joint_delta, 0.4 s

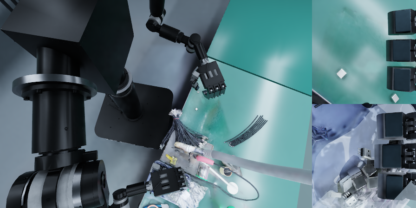R joints 80 -35 -136 -70 64 -58 -32, 366 -412 13, 17 -20 -97, -95 22 -21, 16, tips -110 -72 125, -92 -90 122, -68 -108 122, -46 -127 115. L joints -82 -77 -96 92 -87 -46 -84, 453 89 103, 0 12 -99, 93 -38 -5, 31, tips -112 68 129, -101 102 127, -78 123 128, -54 140 120. Torso joints 42. Base. Camera 253 -316 920, -6 31 -95, 98 19 0

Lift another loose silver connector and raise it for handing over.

R502498500500500503497499t500500500i501501500r501501500 L500500500500500500500499t500501500i500500500m500499500r500500500 B500500500
